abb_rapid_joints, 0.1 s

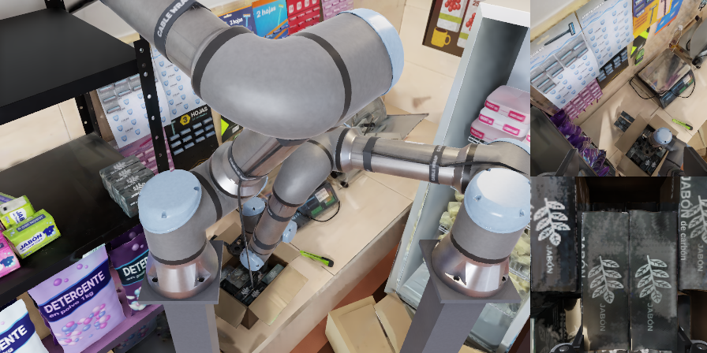R joints -32 -192 -60 -18 96 -84, 430 183 114, -9 6 -99, 63 78 -1, 70. L joints -44 -54 -111 -85 70 41, 379 368 1082, 48 -1 -88, 1 -100 2, 87. Camera -580 132 1423, 76 0 -64, -1 -100 0
T_ROB_R: MoveAbsJ [-31.9,-191.6,-59.7,-18.4,95.8,-83.6], vmax, fine, tool0;
T_ROB_R: g_MoveTo 70.0;
T_ROB_L: MoveAbsJ [-44.5,-54.1,-111.1,-84.6,69.8,40.6], vmax, fine, tool0;
T_ROB_L: g_MoveTo 87.2;

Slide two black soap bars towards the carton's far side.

T_ROB_R: g_MoveTo 35.2;
